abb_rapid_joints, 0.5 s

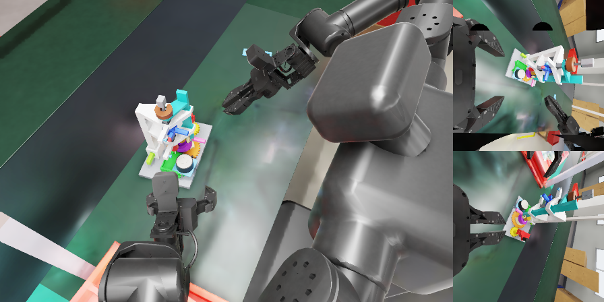R joints -70 -96 98 -141 -75 20 -13, 386 -221 139, 58 42 -70, 61 -79 2, 18. L joints -43 75 -61 -138 69 38 4, 359 71 138, 38 -62 -68, -85 -52 0, 108. Camera 101 321 886, 25 -46 -85, -88 -47 0
T_ROB_R: MoveAbsJ [-70.4,-96.1,98.1,-140.9,-75.4,19.9,-12.6], vmax, fine, tool0;
T_ROB_R: g_MoveTo 17.8;
T_ROB_L: MoveAbsJ [-42.7,74.6,-60.7,-138.2,69.2,37.9,3.9], vmax, fine, tool0;
T_ROB_L: g_MoveTo 107.8;

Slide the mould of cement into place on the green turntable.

T_ROB_R: MoveAbsJ [-65.0,-81.0,103.7,-142.9,-79.2,11.8,-38.7], vmax, fine, tool0;
T_ROB_R: g_MoveTo 17.4;
T_ROB_L: MoveAbsJ [-42.1,89.2,-58.8,-147.5,74.9,33.1,4.5], vmax, fine, tool0;
